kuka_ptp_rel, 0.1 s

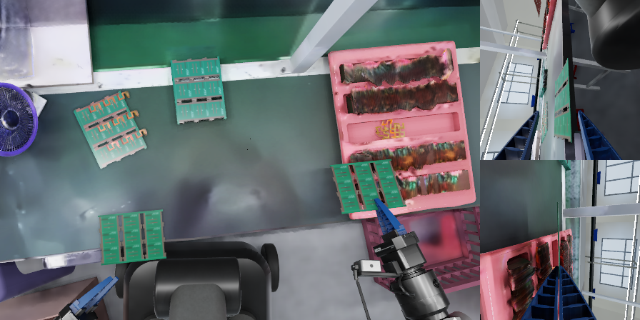R joints 24 -81 52 -98 114 57 -8, 230 -384 118, 89 27 -36, 37 4 93, 1. L joints 18 46 -67 -56 -157 79 -3, 58 207 29, 69 -70 -18, -27 -2 -96, 49. Camera 293 6 862, 5 -11 -99, 0 -99 11

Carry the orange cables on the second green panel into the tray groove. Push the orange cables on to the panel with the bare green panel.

R: PTP_REL {A1 0.48, A2 2.56, A3 0.61, A4 0.52, A5 1.10, A6 1.17, A7 -1.98}
R: GRIP(0.0)
L: GRIP(49.9)
